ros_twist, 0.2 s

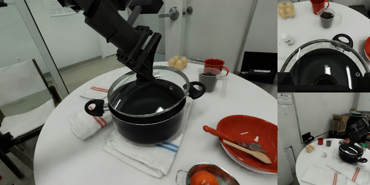R 567 -90 184, 67 -10 -74, -15 -99 -1, 42. Camera 332 -357 356, 52 66 -54, 73 -67 -11

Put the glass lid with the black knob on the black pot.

twist: {linear: {x: -0.010, y: 0.003, z: -0.040}, angular: {x: 0.01, y: 0.05, z: 0.00}}
gripper: {position: 0.000}
